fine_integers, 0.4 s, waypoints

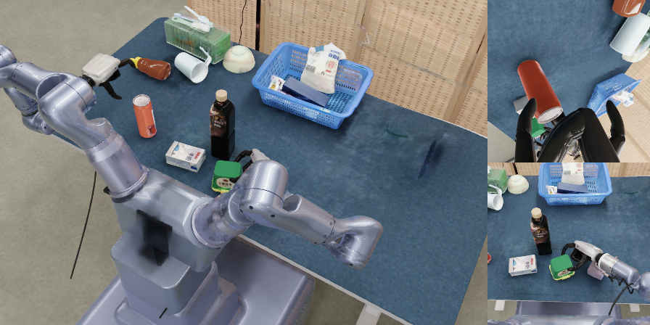R 284 3 63, -35 90 -25, 93 36 0, 59, tips -34 89 121, -50 135 136, -46 76 90, -56 72 72, -63 75 50. L 348 429 168, 44 -57 -70, 87 8 48, 96, tips 30 74 132, 43 155 135, 39 78 82, 46 79 64, 56 80 46. Camera -506 -483 1207, 56 32 -77, 50 -87 0
28434,267,6345,-10785,-15755,-8278,5890,-3386,8925,12150,-5027,13509,13605,-4576,7564,8972,-5594,7214,7197,-6337,7472,5045,34810,42928,16786,17296,15889,-850,9598,3047,7416,13185,4340,15520,13546,3858,7835,8250,4639,7860,6376,5631,8027,4621

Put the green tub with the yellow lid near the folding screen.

28517,177,9240,-10835,-15732,-8295,1313,-3388,8920,12155,-5027,13510,13605,-4575,7563,8970,-5593,7214,7197,-6337,7472,5045,34810,42928,16786,17296,15889,-850,9600,3044,7416,13186,4339,15521,13546,3857,7835,8249,4637,7861,6374,5630,8027,4621
